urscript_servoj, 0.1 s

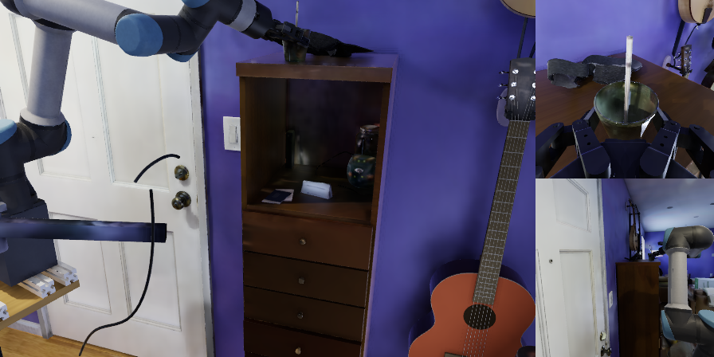R joints -262 -67 81 -151 -35 -37, 669 427 442, 32 87 -39, 94 -34 0, 71. Camera 1214 -542 493, -51 79 -35, 84 54 0
servoj([-4.5811, -1.1672, 1.4101, -2.6420, -0.6141, -0.6441])
rq_move(43)

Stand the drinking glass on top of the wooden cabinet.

servoj([-4.6474, -1.2490, 1.4858, -2.5570, -0.5691, -0.7321])
rq_move(0)
